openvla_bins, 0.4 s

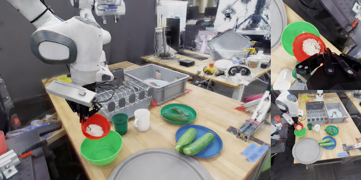R -192 109 587, -19 85 49, -95 -29 14, 6. Camera 502, -6 -90 -43

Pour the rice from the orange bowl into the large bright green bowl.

121 128 128 126 134 135 1
